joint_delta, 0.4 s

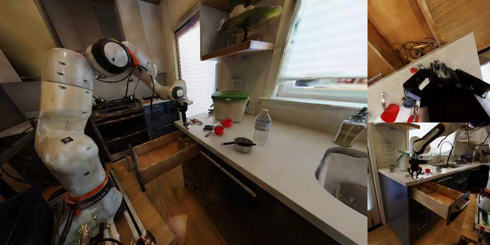R joints 13 24 -6 -105 2 130 51, 639 84 12, 0 -1 -100, 70 71 -1, 34. Camera 73 -478 380, 64 65 -41, 68 -73 -9

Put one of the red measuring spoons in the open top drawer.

R495491506486508507495501
